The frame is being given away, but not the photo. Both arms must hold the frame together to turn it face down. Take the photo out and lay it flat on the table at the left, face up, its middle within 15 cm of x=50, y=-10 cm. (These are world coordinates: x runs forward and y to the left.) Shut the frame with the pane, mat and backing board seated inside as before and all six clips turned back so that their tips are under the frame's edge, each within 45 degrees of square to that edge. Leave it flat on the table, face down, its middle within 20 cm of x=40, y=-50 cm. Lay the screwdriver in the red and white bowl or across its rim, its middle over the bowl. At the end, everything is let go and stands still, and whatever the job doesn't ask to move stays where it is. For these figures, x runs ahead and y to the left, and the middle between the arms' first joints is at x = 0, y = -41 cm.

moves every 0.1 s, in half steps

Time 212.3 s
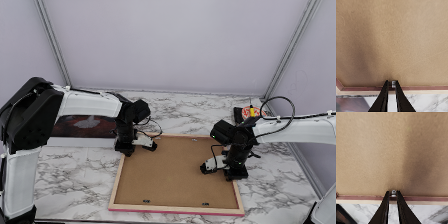C541 R561659341503600499499501600016 L467659365499600502492502400015

R494506492499494503500 L497506486494506501500
R496506491 L497506486494502501500
R496506493 L497506486
R493466495 L499466489
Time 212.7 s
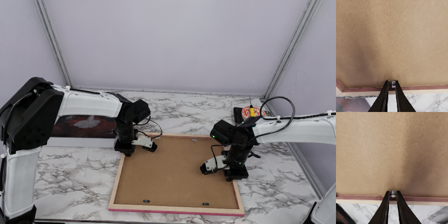C541 R561659341503600499498501600016 L467659365499600502490502401015

R492424497 L500426491494498501500
R492412497 L501412493
R490406498 L502404495
R478434469500500504500 L522428509501494497500
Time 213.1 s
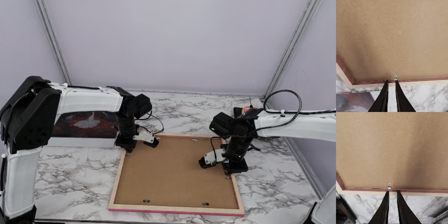C541 R559652343502600500497500600016 L469653366499600501489501401015

R464458440498502505500 L539450521503494496500
R445474424500504509500 L562464541505492493500
R458478441500508509500 L547474528504492494500
R462484445501514511500 L545478529502488495500
